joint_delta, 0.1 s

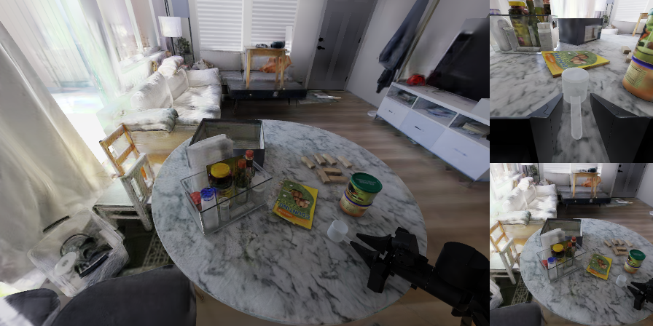R joints -7 112 27 68 -7 -2, 430 -31 42, 96 1 -28, 1 -100 0, 33. Camera 430 393 517, 60 -51 -62, -63 -78 3

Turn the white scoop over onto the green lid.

R506546498549510503501
